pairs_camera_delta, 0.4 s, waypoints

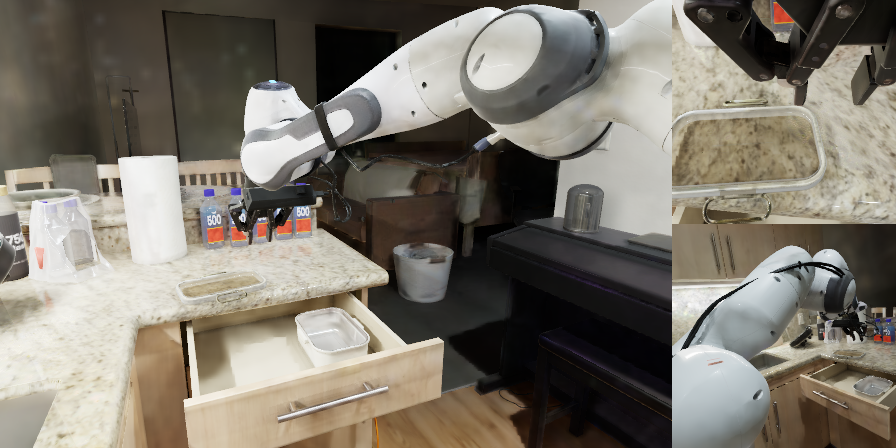R -172 30 894, -18 79 59, 89 -12 43, 40. Camera 358, -1 -97 -24

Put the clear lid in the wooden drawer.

position x=-7 y=+90 z=+48 rotation rx=-1.2 ry=-3.8 rz=-1.9 grip=+1
